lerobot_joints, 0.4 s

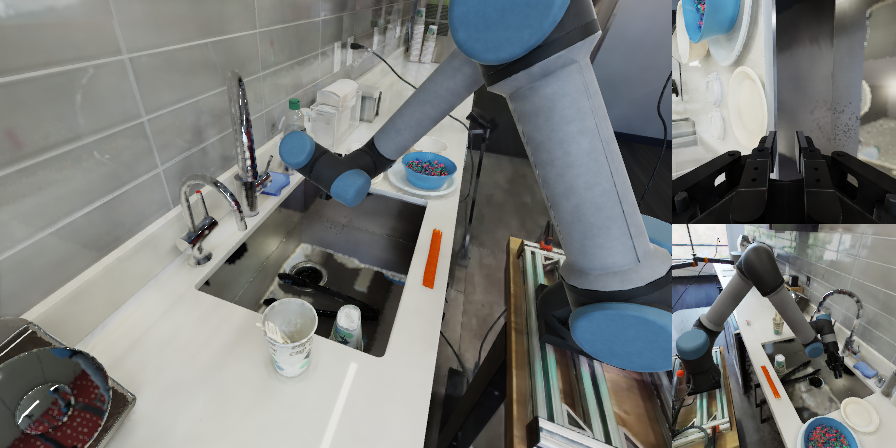R joints -195 -51 106 -157 -139 -199, 591 -208 61, -6 -76 -65, -1 65 -76, 18. Camera 306 551 532, 28 -74 -61, -92 -39 5
{"j1.pos": -194.8, "j2.pos": -51.1, "j3.pos": 105.8, "j4.pos": -156.8, "j5.pos": -138.6, "j6.pos": -198.8, "grip.pos": 21}

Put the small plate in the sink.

{"j1.pos": -197.4, "j2.pos": -36.0, "j3.pos": 98.3, "j4.pos": -171.4, "j5.pos": -153.5, "j6.pos": -201.2, "grip.pos": 21}
